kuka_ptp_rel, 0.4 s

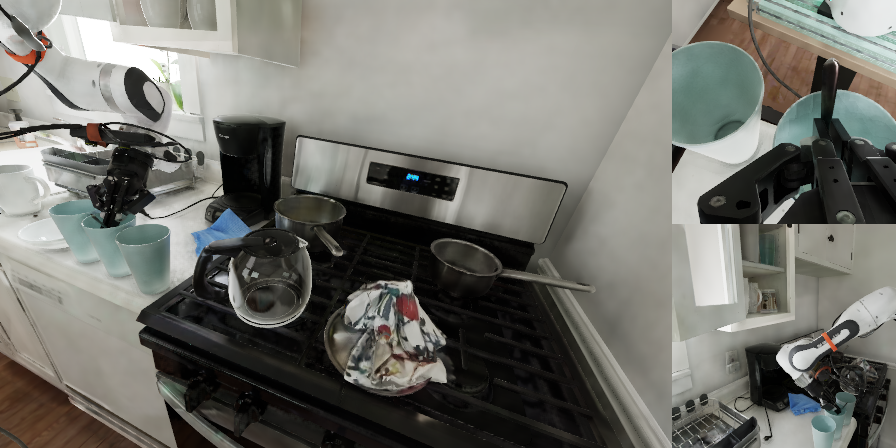R joints -36 20 56 -115 -21 80 1, 377 53 121, -61 -36 -70, -50 86 -1, 8. Camera 149 -575 423, 81 40 -44, 49 -87 11

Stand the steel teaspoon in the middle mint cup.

PTP_REL {A1 -0.18, A2 -0.34, A3 0.08, A4 -0.16, A5 0.19, A6 0.30, A7 -0.23}
GRIP(21.8)
